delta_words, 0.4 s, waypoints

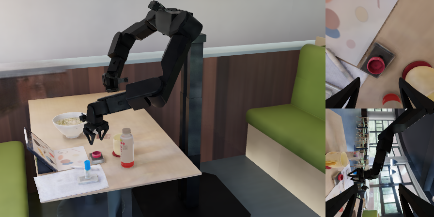R -263 612 2067, 39 -10 -91, -4 -99 9, 65. L -318 779 1689, -7 100 7, 60 -1 80, 62. Base. Camera 879, 0 34 94, 100 0 0

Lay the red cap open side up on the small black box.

R right 0 tipaway 0 open 1 L left 4 up 25 away 2 tipaway 0 open 2 B500500500
